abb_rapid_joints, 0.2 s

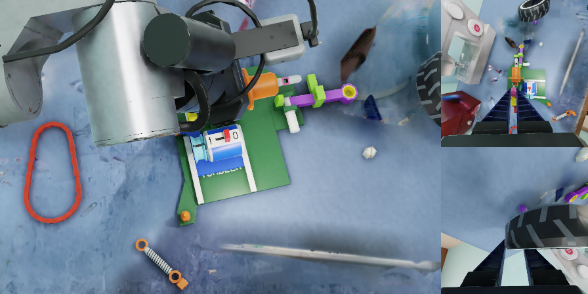R joints 111 -124 -84 -84 -146 21 77, 456 -468 69, 51 20 -84, 22 91 35, 37. L joints -100 50 -61 -105 84 73 85, 416 -42 255, 33 -41 -85, -94 -25 -25, 13. Camera 155 -2 858, 27 -3 -96, -1 -100 3
T_ROB_R: MoveAbsJ [111.1,-123.6,-84.2,-84.2,-145.8,21.2,76.6], vmax, fine, tool0;
T_ROB_R: g_MoveTo 36.6;
T_ROB_L: MoveAbsJ [-99.6,50.4,-61.2,-105.3,84.5,73.0,84.8], vmax, fine, tool0;
T_ROB_L: g_MoveTo 12.9;

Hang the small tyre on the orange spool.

T_ROB_R: MoveAbsJ [109.3,-127.2,-85.1,-77.6,-152.0,32.6,85.0], vmax, fine, tool0;
T_ROB_R: g_MoveTo 0.0;
T_ROB_L: g_MoveTo 0.0;
